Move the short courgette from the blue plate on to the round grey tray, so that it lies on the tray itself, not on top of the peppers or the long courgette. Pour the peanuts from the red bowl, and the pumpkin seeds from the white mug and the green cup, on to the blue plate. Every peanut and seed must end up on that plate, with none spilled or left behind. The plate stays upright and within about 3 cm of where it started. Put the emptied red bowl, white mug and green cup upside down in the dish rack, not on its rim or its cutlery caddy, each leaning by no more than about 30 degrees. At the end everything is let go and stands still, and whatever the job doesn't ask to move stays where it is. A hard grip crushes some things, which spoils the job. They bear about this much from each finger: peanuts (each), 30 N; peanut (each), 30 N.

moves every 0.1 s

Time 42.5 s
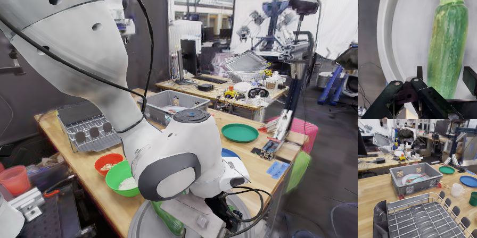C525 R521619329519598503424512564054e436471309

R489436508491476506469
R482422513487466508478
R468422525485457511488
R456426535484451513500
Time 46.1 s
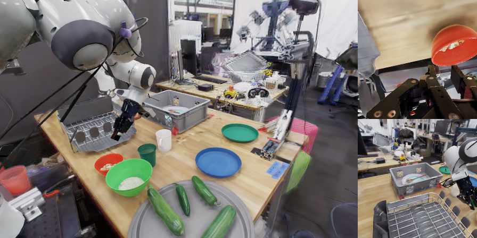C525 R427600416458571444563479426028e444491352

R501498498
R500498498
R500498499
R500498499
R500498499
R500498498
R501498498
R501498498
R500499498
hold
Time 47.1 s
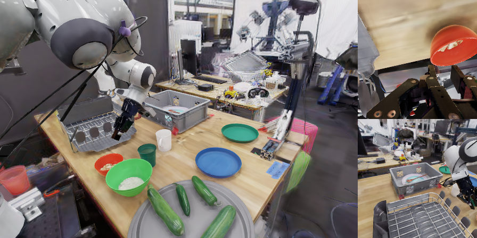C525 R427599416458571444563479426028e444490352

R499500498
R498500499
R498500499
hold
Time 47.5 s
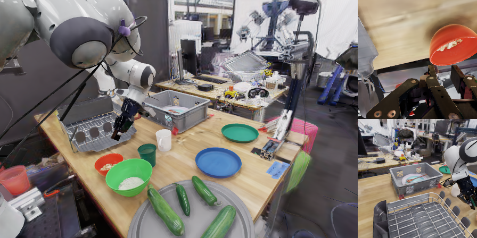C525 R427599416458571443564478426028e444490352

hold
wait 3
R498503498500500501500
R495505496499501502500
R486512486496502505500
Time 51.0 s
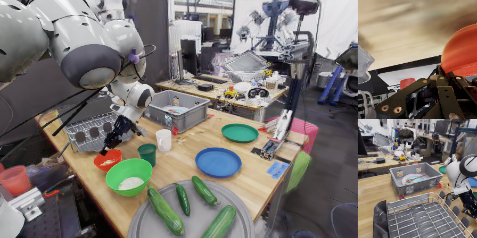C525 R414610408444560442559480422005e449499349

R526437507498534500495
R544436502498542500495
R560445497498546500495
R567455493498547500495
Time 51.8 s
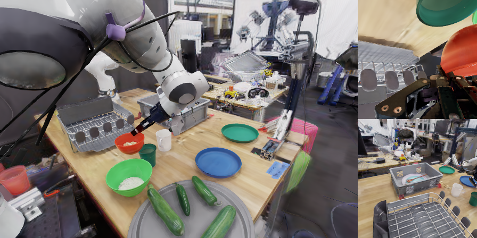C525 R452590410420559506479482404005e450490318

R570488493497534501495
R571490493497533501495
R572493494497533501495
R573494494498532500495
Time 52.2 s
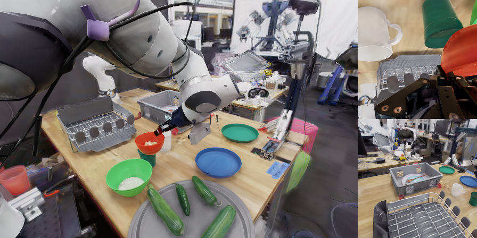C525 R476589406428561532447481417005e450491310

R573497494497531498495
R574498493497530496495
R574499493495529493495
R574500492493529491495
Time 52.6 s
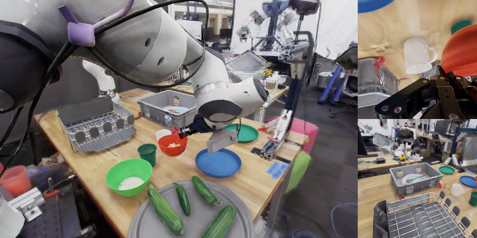C525 R501592403446567551422484439005e450493306

R574501491490528489495
R574501489488528488495
R574502486485527488495
R574502484482526488495
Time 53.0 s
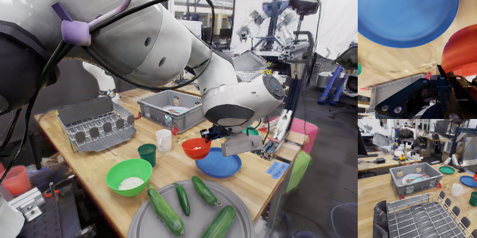C525 R526595399471576558406490467005e450494307

R574503481478521486495
R575501480475516485495
R570499480474507485495
R565496480474499485495
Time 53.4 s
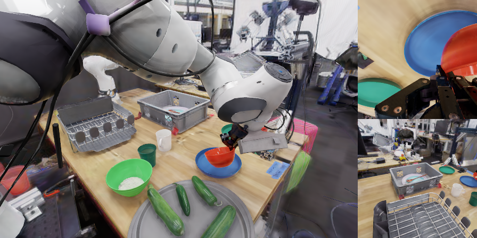C525 R545600392489589545402497483005e452495315

R550493486480495488495
R535493491485493492495
R520493495491495496495
R510492497494497498495
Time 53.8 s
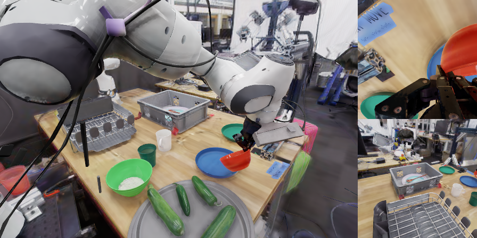C525 R557601388498596529403505478005e454500325

R505490498496498500495
R501488499497498500495
R500487500497498500495
R499487501
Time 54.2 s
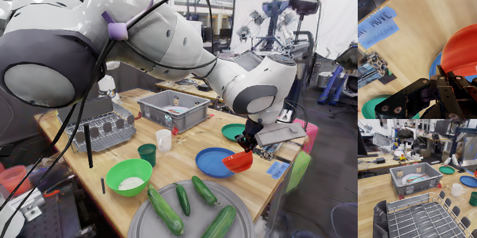C525 R559602388498596528403505478005e455501325

R498488502
R498490501
R497493499
R497495497
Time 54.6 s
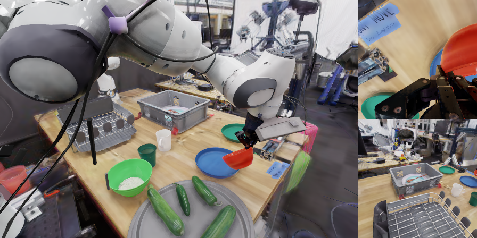C525 R559599389499597526403505476005e454500327

R497498497
R497500498
R496502500
R496502501
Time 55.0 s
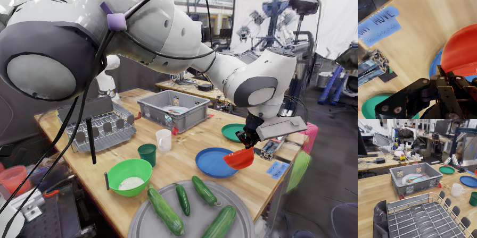C525 R559599388498597525403505476005e454500327

R497501501
hold
hold
hold
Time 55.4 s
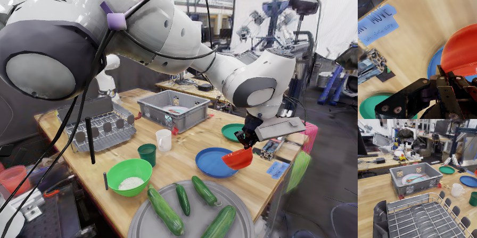C525 R558599388498597526403504476005e454499327

hold
hold
hold
R501500502
R501500502
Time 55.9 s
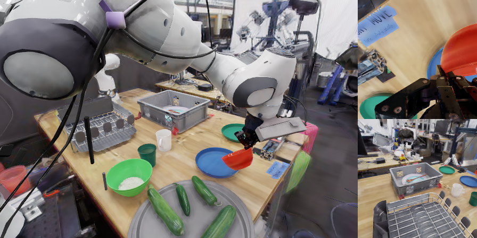C525 R558599387498597526403504476005e454499327

R501500502
hold
hold
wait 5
R500501502498500498495
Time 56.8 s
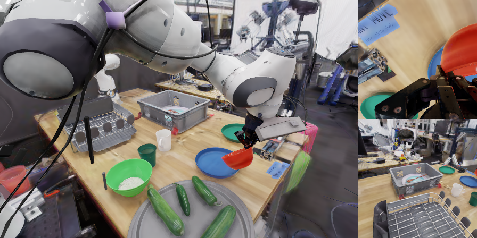C525 R558599388498596526403505476005e454499327

R500502504496499495495
R496504509489498489495
R493505513480496483495
R486506519471498478495
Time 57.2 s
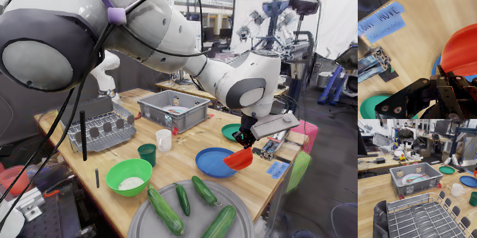C525 R559600390506597522404511473005e453497328

R481505523465499475495
R480501523466501475495
R482496521469501477495
R488492514474502479495
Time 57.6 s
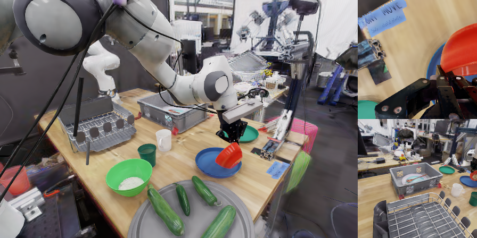C525 R552605399527596490409522465005e446490346

R494490508478502482495
R497490504480502483495
R499489503481503484495
R499488505481503484495
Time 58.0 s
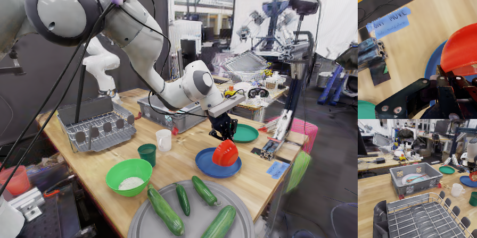C525 R548605402542586471413528459005e440489358

R499488508481502484495
R499490511481502484495
R500492513481501483495
R503494514481501483495
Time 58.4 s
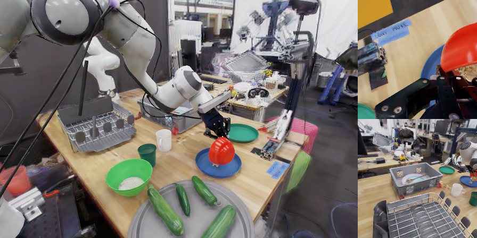C525 R545603403550575456416530454005e436491366

R506495516482501482495
R508494517483501482495
R509494518484500483495
R510493517488500485495
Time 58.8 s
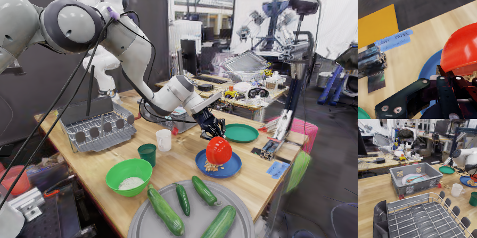C525 R543604404557562445419530450005e433496374

R511492516491500487495
R512491514494500489495
R513490512496500490495
R512490512497500491495
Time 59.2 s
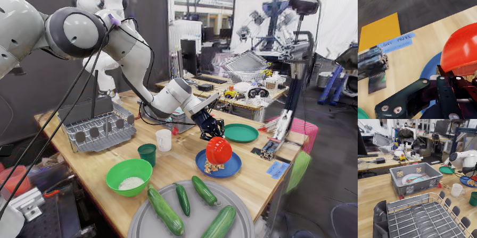C525 R543605405559557443420530448005e432499376

R511490512498500492495
R508492513499500493495
R505494511499500495495
R503496507500500497495
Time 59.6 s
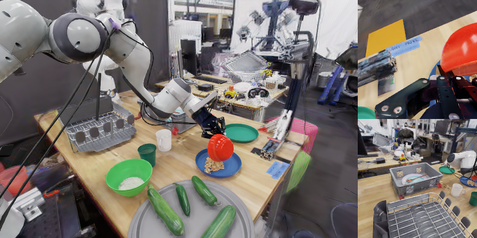C525 R545602408563552442422535447005e431502378

R502498502
R502499499
R501499497
R500500498
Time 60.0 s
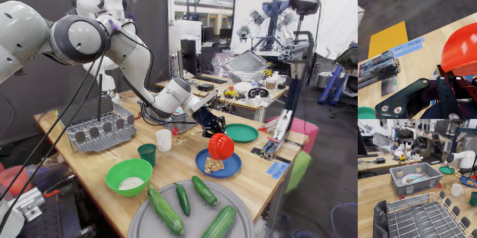C525 R546602409563551442423536448005e431503379

hold
R499501499
R499501499
R499501499
R498501499
R498501500
R498501500
R498501501
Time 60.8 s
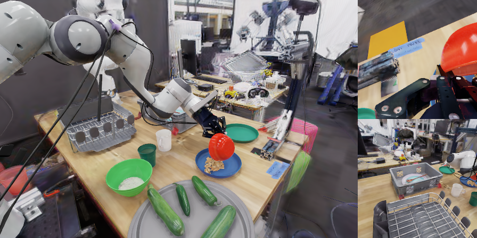C525 R546602408563551441423536448005e431503378

hold
hold
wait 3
R495495502500499500495
R491491504
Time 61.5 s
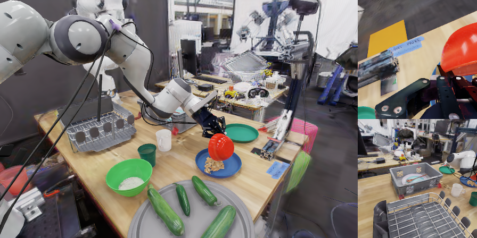C525 R546602408563552442422536448005e432503378

R475479512500497498495
R461468519500495496495
R442458526501493494495
R427453529502492493495
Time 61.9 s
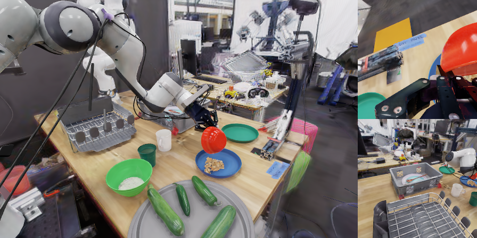C525 R536595416567551446426538444005e426493379

R417453528502490492495
R413454524502489492495
R412457518503488492495
R413459515503488492495
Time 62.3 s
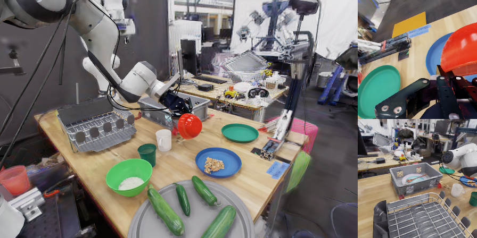C525 R515586427576549457436543437005e413479378

R415461513504486491495
R416462512505485490495
R416464512506483490495
R416466513507482490495
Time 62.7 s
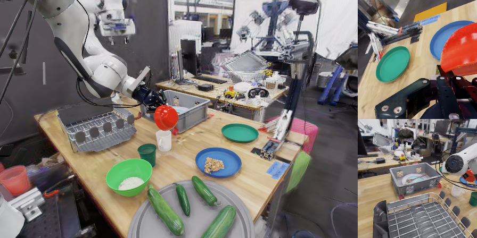C525 R485576436586545476453551428005e399464371

R416467513508480491495
R417468514509479491495
R418470514510477492495
R418472514511476492495
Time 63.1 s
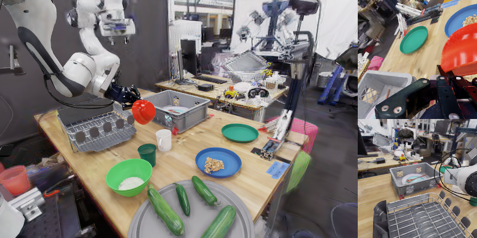C525 R461571443591541498472558423005e389456363

R418476515512475493495
R417479516513474495495
R416482517513473497495
R415484518513472498495
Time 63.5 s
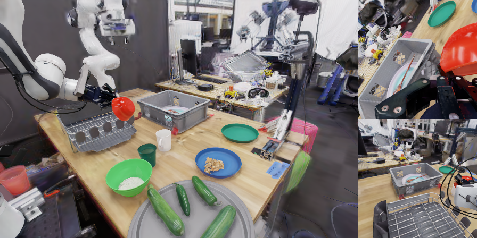C525 R434567448589536529498566425005e381451354

R415486517513471500495
R414489517513470501495
R413491516512470503495
R412493515511470503495
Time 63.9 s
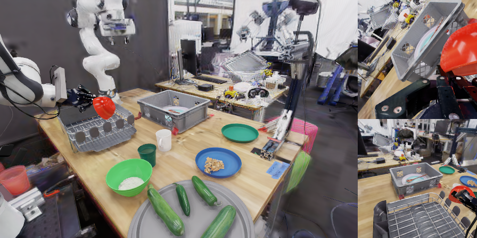C525 R403566453571532563523574437005e375448347

R411496514510470505495
R410498513509470505495
R409501511508470506495
R408503510508470507495
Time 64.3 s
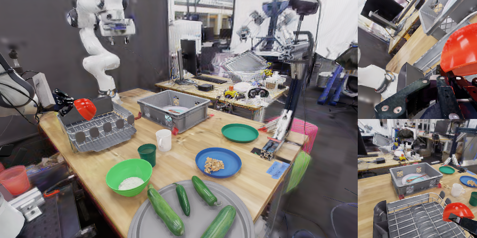C525 R379568454549530582538578450005e371447344

R414505508506471508495
R420508508505473508495
R440507509504481507495
R457506510503487506495
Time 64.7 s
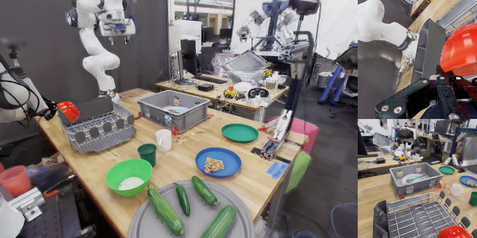C525 R354571453518529594547581466005e369447344

R474503512503494505495
R485500513503498504495
R490498514503500504495
R491496514503500504495
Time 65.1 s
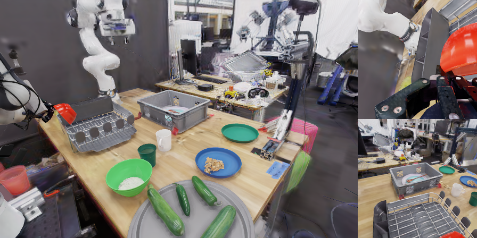C525 R350573452514529595548581467005e369448346

R492495515503500504495
R492495514503501504495
R494496513503501503495
R496498511502501502495
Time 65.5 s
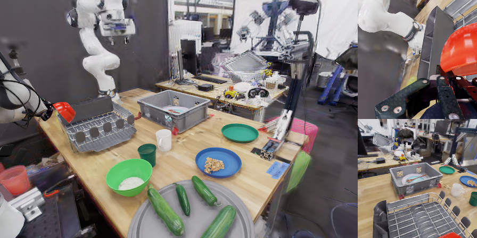C525 R348571455513528595546583470005e369448346

R499501507
R502502503
R502501501
R502499499
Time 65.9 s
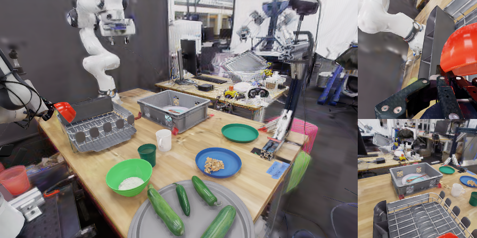C525 R348572456514527595545584469005e369449349

R501498499
R500498499
R500498499
R500498499
R501498499
R501498499
R501498499
R501498499
R501501498
R502505497
R503516495
R503527493
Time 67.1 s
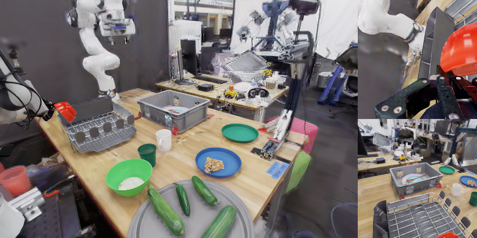C525 R349572456514526595545584470005e369449350

R502536494
R500541496
R499538498
R498533500
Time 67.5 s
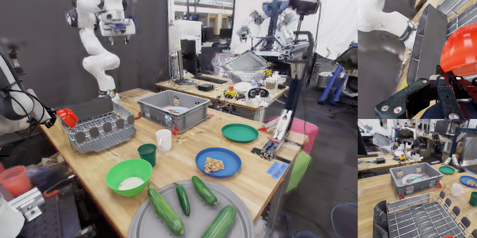C525 R350581454514526595546584470005e370452358

R498524502
R497517504
R497511504
R498508503
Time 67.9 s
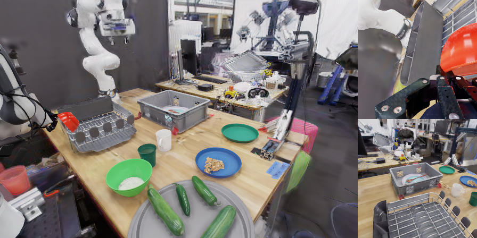C525 R350584454514527595546584470005e370455362

R498507503499501502519
R498506502499501502519
R498507502499500501517
R499507501499500501508
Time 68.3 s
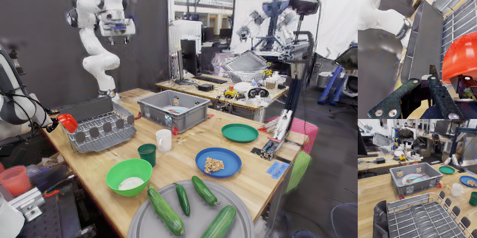C525 R349585454514527595545584470024e370455363

R499506501
R500504501
hold
hold
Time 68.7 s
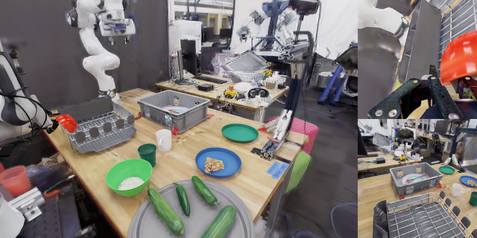C525 R349586455514528595544584469024e370456364

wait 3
R499499497
R498499494
R494499487
R490500480
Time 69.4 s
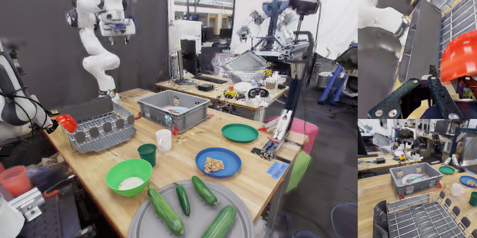C525 R349586454514528595544584469024e370456364

R487500476
R487500474
R490497478
R494494482
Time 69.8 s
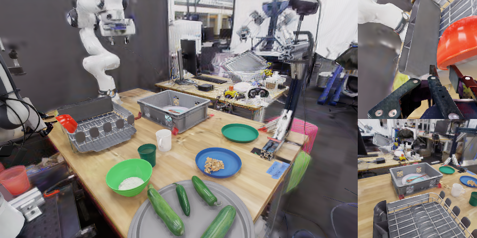C525 R345587449513528595544584469024e369455363

R499487483498502501500
R503480482497503502500
R513475476489507508500
R522471470483510513500
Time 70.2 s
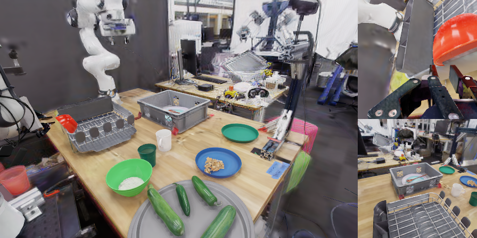C525 R345587445515536592539584461024e368453357

R538471470478519520540
R551472472477527525540
R559478481480537528540
R560485490483543530540
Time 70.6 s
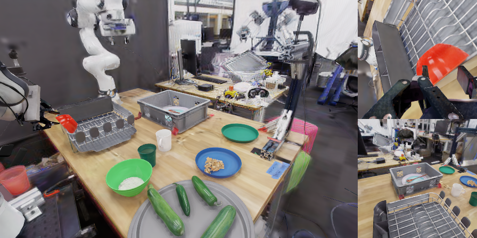C525 R360582439528560575502577437049e370446338

R554493501487547530540
R547499510489548530534
R538502517491549531526
R530505521492549531517
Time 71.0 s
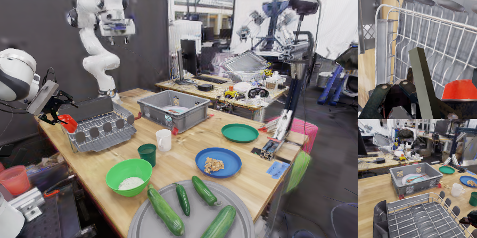C525 R378580440542577548446564444084e373446337

R521508525492549531508
R514510527492548532500
R508511528490548531500
R504511528488548530500
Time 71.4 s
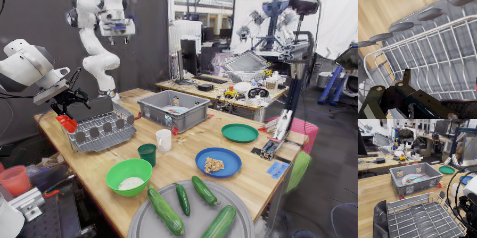C525 R385582445533592520409537482088e378448345

R496511528485547530500
R489510529482546531500
R480510529478544532500
R474510530475542532500
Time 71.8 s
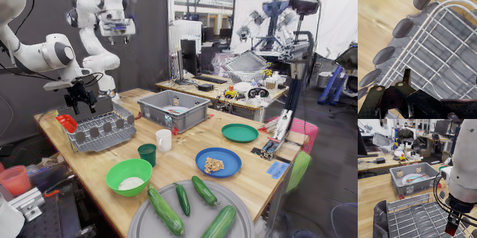C525 R385585449508599490404511528088e384453358

R466510530471539533500
R461510530469538533500
R457509529467535532500
R456508529467532531500
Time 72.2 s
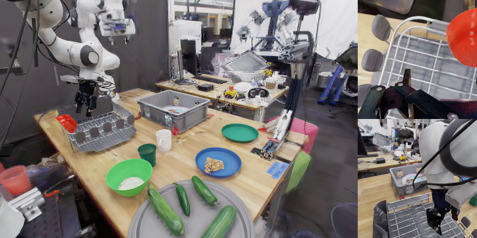C525 R377588452471588462421501561088e394466374

R462506527474524526500
R468503525481517520500
R477498521489510514500
R482492517495506509500
